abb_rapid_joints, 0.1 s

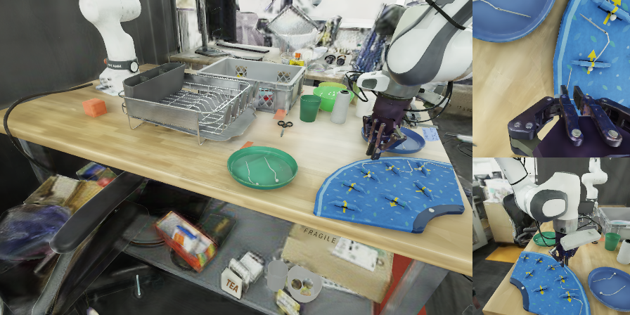R joints -14 32 5 -123 -2 155 -86, 557 -80 45, 0 1 -100, -98 21 0, 16. Camera 179 524 414, 75 -38 -54, -44 -90 2
MoveAbsJ [-13.6,31.7,5.0,-123.0,-1.7,154.7,-86.2], vmax, fine, tool0;
g_MoveTo 16.0;

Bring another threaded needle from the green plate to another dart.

MoveAbsJ [-11.5,32.5,9.0,-118.5,-7.0,150.0,-96.1], vmax, fine, tool0;
g_MoveTo 15.8;
